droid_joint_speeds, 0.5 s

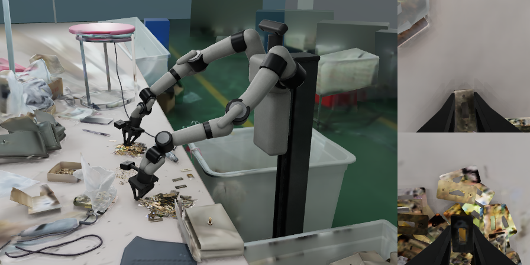R joints -63 32 -84 -40 61 26 -21, 548 -361 42, 37 1 -93, 47 -87 17, 22. L joints -41 6 -26 -46 -18 35 -55, 608 130 15, 20 -31 -93, -83 -56 0, 19. Camera 914 1637 828, -32 -88 -34, -94 34 0

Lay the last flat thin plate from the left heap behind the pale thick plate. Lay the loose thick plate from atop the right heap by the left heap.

[-0.07, 0.06, -0.05, -0.13, 0.07, 0.05, 0.04, 0.81, 0.00, 0.09, -0.11, -0.19, 0.13, 0.13, 0.02, 0.83]
